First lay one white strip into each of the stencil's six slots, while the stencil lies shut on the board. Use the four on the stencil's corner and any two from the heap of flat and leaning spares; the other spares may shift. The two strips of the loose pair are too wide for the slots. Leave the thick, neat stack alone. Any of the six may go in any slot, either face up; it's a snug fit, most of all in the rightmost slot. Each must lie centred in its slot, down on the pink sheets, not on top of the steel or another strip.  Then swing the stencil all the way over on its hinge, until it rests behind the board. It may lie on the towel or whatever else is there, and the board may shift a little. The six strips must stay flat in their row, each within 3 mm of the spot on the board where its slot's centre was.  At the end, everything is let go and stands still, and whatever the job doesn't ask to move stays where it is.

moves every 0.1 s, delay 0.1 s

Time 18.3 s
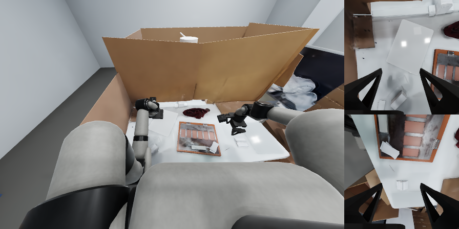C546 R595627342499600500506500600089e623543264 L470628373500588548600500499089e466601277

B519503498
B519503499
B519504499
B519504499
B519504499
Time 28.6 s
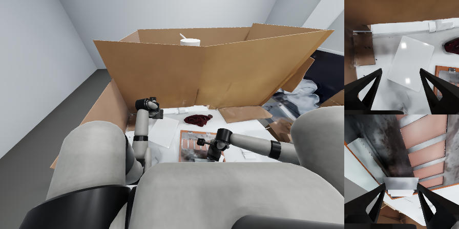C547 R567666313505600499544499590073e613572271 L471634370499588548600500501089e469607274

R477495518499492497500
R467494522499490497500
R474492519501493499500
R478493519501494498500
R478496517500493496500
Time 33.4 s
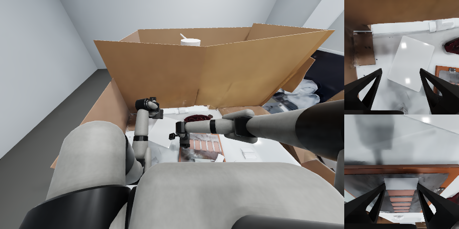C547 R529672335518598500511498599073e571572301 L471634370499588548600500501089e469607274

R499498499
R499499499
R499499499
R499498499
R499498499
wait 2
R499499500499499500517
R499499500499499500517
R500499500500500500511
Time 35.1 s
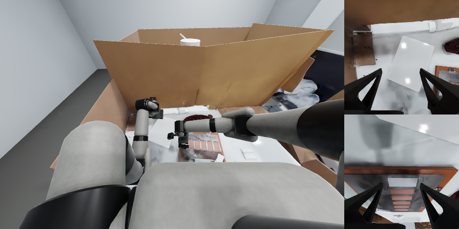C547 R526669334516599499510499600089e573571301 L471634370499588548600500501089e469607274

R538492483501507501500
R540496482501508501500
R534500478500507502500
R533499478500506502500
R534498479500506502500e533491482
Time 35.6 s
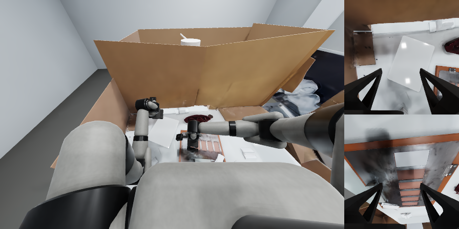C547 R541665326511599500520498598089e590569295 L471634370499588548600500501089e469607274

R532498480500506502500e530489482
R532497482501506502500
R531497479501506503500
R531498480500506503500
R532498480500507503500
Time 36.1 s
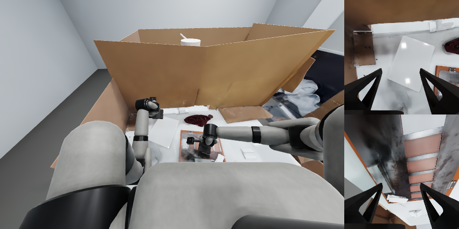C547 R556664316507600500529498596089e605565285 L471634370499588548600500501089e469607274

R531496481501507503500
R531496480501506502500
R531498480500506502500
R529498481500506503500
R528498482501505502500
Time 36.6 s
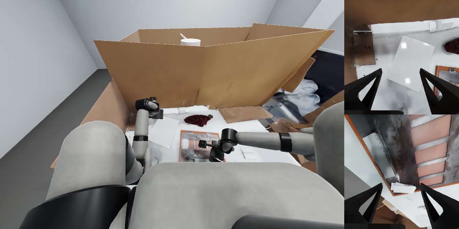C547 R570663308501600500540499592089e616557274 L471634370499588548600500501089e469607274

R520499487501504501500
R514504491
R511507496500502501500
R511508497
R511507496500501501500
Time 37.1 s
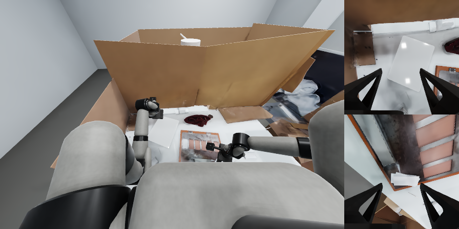C547 R579664303499600501545500589089e620552268 L471634370499588548600500501089e469607274

R508504498
R506504500
R504506502
R503507504
R502506503
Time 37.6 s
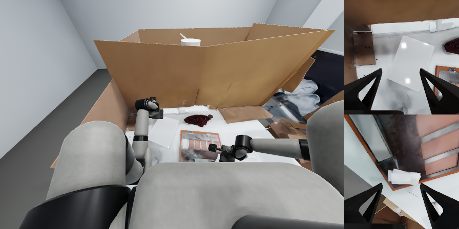C547 R583667303499600501546500589089e620552268 L471634370499588548600500501089e469607274

R500505503
R500504503
R500503502
R499501502
R498500501
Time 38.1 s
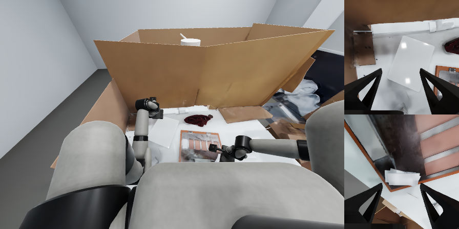C547 R583669304499600501546500589089e620554268 L471634370499588548600500501089e469607274

R499500501
hold
R500503503
R500505504
R500505503
R500504502
R500504501
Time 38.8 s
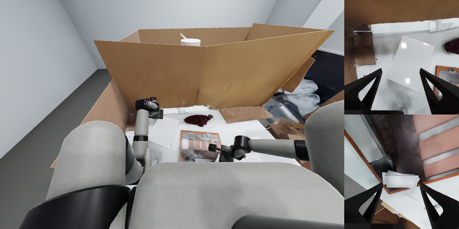C547 R583670305499600501546499589089e619555268 L471634370499588548600500501089e469607274

R501503501
hold
hold
hold
hold
R500499500500500500480
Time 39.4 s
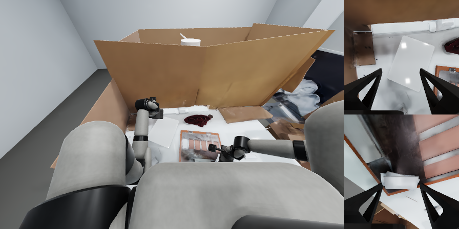C547 R584671305499600501546499589089e619556269 L471634370499588548600500501089e469607274

R499499500500500500480
R500499500500500500490
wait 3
R500499500500500500506
hold
R500493500
R500487500
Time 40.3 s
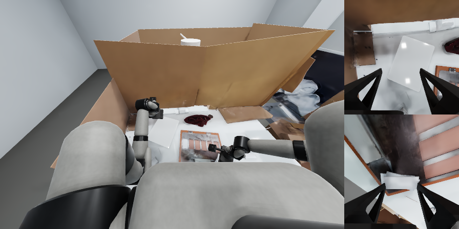C547 R584671305499600501546499589073e619556269 L471634370499588548600500501089e469607274

R489484507499497499500
R484484514499495496500
R474488520499493496500
R462492522499491498500
R470494519500493498500
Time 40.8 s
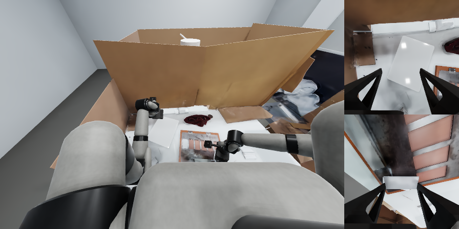C547 R576666311503600500539499592073e616556274 L471634370499588548600500501089e469607274

R475495519500493497500
R475495520499492496500
R476495520499493497500
R471493521500493498500
R474494521499492496500
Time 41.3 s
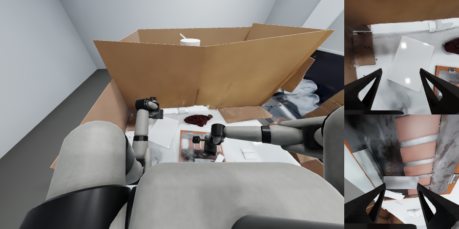C547 R562664320506600499527500596073e607561284 L471634370499588548600500501089e469607274

R476495519499493496500
R473495521500493496500
R475497519500493496500
R476497517500493497500
R485496512501496498500
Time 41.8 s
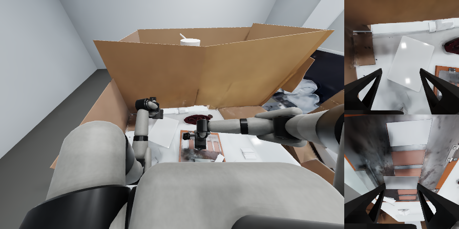C547 R549664329512599498515501599073e595563294 L471634370499588548600500501089e469607274

R491502508
R493507506500499498500
R494508504
R490506502499498500500
R494505500
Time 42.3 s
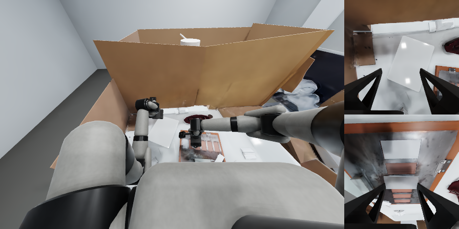C547 R544666333514599499512499599073e588565298 L471634370499588548600500501089e469607274

R497505500
R497506499
R496507499
R497505499
R498504499
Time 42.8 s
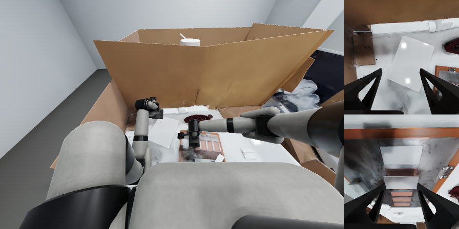C547 R543669333515599498512500599073e586567298 L471634370499588548600500501089e469607274

R498504500
R498502500
hold
hold
hold
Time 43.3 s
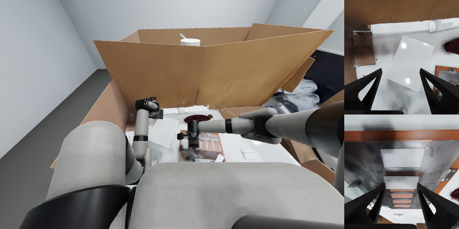C547 R542670333515599498511500599073e585568298 L471634370499588548600500501089e469607274

hold
R499502500
R498504501501499500500
R498504500
R498503499
hold
R499501501
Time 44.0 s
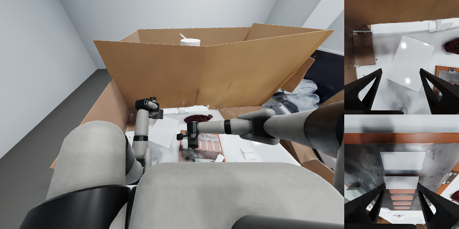C547 R541671333515599498511500599073e584569298 L471634370499588548600500501089e469607274

R500501502
R499501501
R499501500
R499501501
R499501501
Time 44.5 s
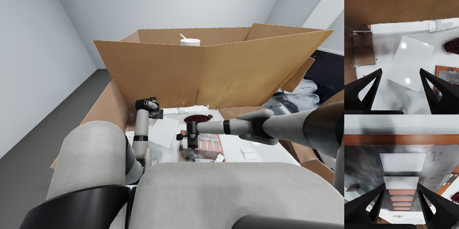C547 R541672333515599498511500599073e583569298 L471634370499588548600500501089e469607274

R499501501
R498500500
R497500501
R498500501
hold
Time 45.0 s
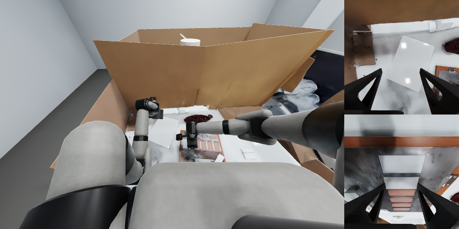C547 R540672334515599499510500599073e583570299 L471634370499588548600500501089e469607274

hold
hold
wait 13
R500499500500500500517
R499499500500500500517
R501499499500500499511
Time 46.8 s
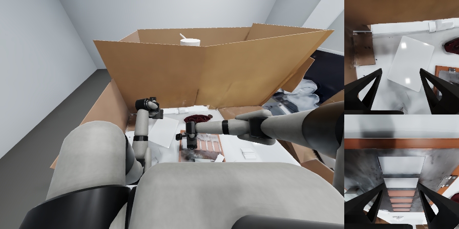C547 R539672334514599499510500599088e582570299 L471634370499588548600500501089e469607274

R505500499
R505500499
R504499500
R503493499
R503486499
R512483491500505501500
R526485484501511502500
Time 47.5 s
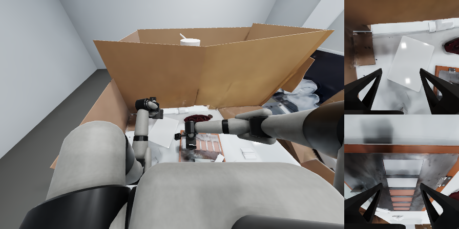C547 R538669333513599499510499599089e584569298 L471634370499588548600500501089e469607274

R537492479501514501500
R537498473499514501500
R531500474499513502500
R530498476500513502500
R532498474500513502500
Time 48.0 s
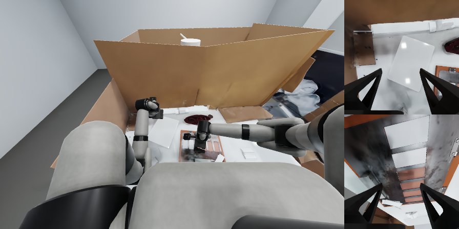C547 R551665325508600500532498595089e600569288 L471634370499588548600500501089e469607274

R530499474499512501500
R531499473499512501500e523493476
R530497474499513502500e524489475
R528497478500512502500
R529498478500512502500
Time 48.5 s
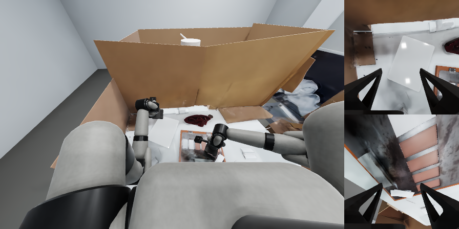C547 R566664314504600499552498586089e612568275 L471634370499588548600500501089e469607274

R526499474500512503500
R527499477500511502500
R517498485499507501500
R513502491500505501500
R511505496501505501500
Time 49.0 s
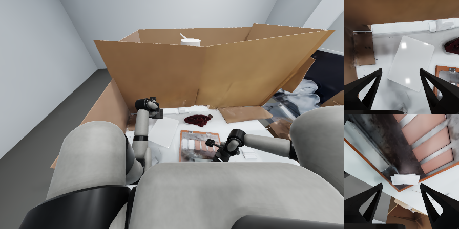C547 R577663305501600499566500576089e620562265 L471634370499588548600500501089e469607274

R510507494500505501500
R511506494500505500500
R509506498e502504493
R505506500e501507495
R502507498
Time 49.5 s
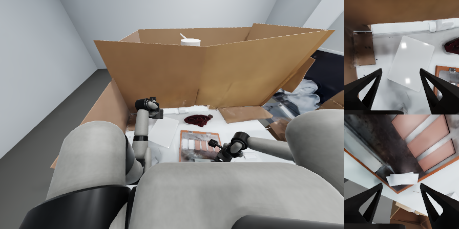C547 R581666305500600502571499571089e621563263 L471634370499588548600500501089e469607274

R500507496
R502506500
R501505501
R499503500
R499502499
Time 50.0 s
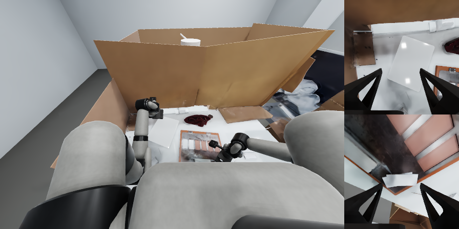C547 R582669305501600501570499571089e621564263 L471634370499588548600500501089e469607274

hold
hold
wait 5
R501502500
R502504501
R502504501
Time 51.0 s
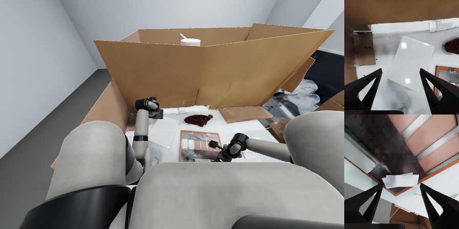C547 R583670305501600500570500571089e621565263 L471634370499588548600500501089e469607274

R501503502
R500503503
R500502502
R499500502
R499499502
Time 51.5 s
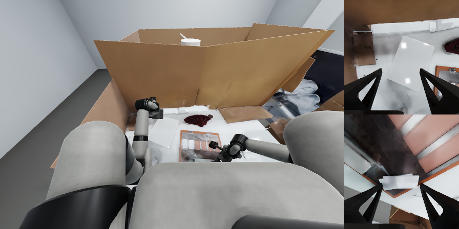C547 R583672305501600500570500571089e620566263 L471634370499588548600500501089e469607274

R499499502
R499499502
hold
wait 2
R500499500500500500480
R500499500500500500480
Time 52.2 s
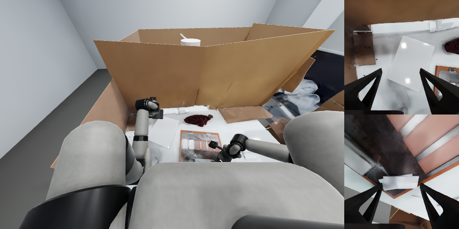C547 R583672305500600500570500571084e620566263 L471634370499588548600500501089e469607274

R500499500500500501490
hold
hold
hold
R500499499499500500506
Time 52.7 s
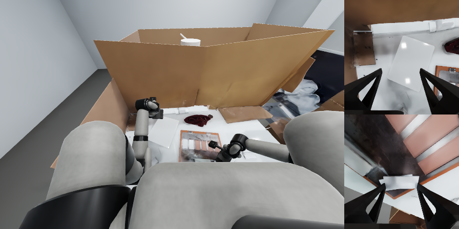C547 R583672306499600500570500571073e620566263 L471634370499588548600500501089e469607274

hold
R500492500
R501485500500499499500
R491483508500494499500
R487484516499489497500
R479488523499485497500
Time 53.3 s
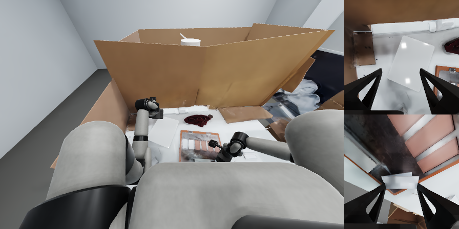C547 R582668306501600499567500575073e620564265 L471634370499588548600500501089e469607274

R470490529500483498500
R472491530500482497500
R474490531500482496500
R473489532500482496500
R473489533500482496500
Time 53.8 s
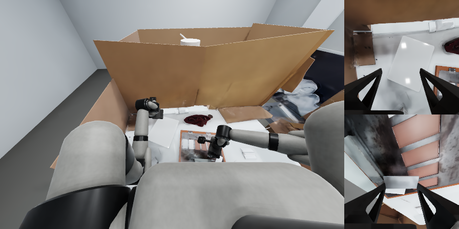C547 R570666317507600496540500592073e612566277 L471634370499588548600500501089e469607274

R473490532500482497500
R474491530501484498500
R480492523501489498500
R484500515501493499500
R486506510501494499500
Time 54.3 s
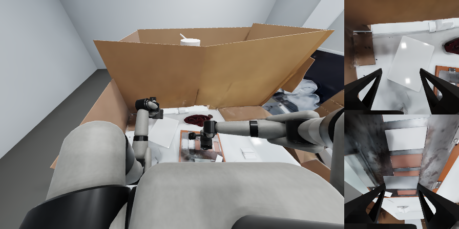C547 R559663329513599498516500599073e601562290 L471634370499588548600500501089e469607274

R488507507500495499500
R488506505499496500500
R493501505
R495501503
R496503502
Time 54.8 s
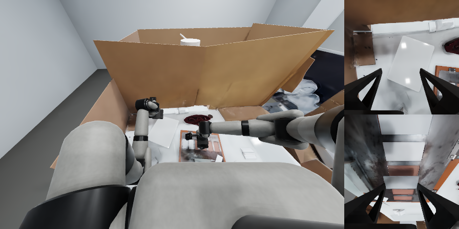C547 R555667331514599498511501599073e596565293 L471634370499588548600500501089e469607274

R495505502
R494505501
R494506500
R494505501
R496502502
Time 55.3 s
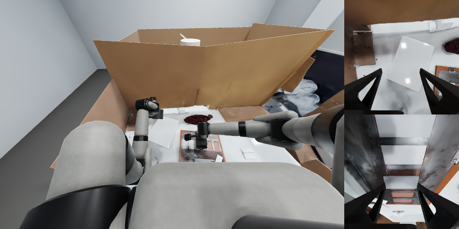C547 R554670331515599497510501599073e595566293 L471634370499588548600500501089e469607274

R497499502
R498498503
R498498503
R498498503
R498499502
hold
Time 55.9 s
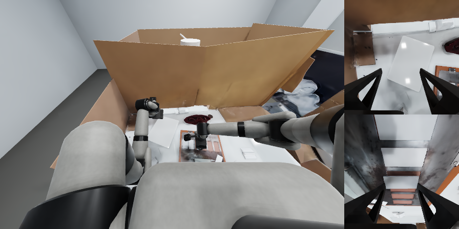C547 R554670331514599497510501599073e594567293 L471634370499588548600500501089e469607274

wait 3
R499501501501501500500
R498503501
R499504499501501500500
R500503498
R500502499
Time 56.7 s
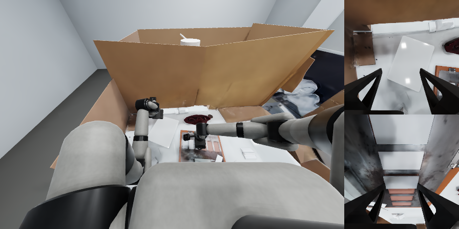C547 R552671332514599499511499599073e594568293 L471634370499588548600500501089e469607274

hold
R500501500
R500502499
R500502499
hold
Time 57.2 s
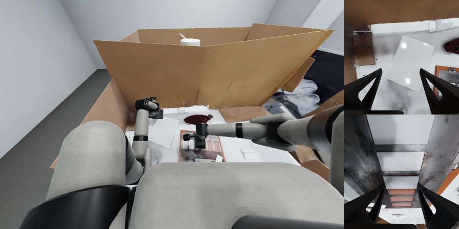C547 R553672333514599499511499599073e593569293 L471634370499588548600500501089e469607274

R499500500
R498500500
R498500500
R497500499
R498500498
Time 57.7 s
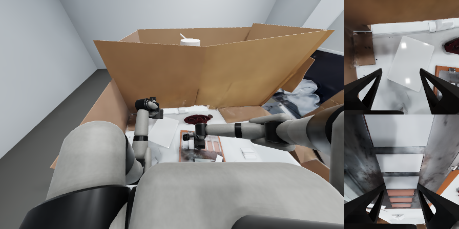C547 R552672333514599500511499599073e593569294 L471634370499588548600500501089e469607274

R498499499
R498499499
R498499499
R498499499
R498499499
R498499499
R498499499
R498499499
hold
R499500500500500500517
R499500499500500500517
R500499499500500500511
